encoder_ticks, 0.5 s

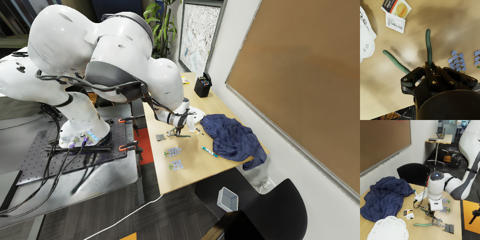R joints -46 59 30 -118 -77 153 -107, 491 -59 41, 0 -2 -100, -47 -88 2, 15. Camera 250 -507 754, 33 61 -73, 92 -37 10
1527,2716,2387,704,1176,3792,825,15

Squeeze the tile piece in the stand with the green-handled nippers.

1526,2725,2389,712,1183,3791,805,0
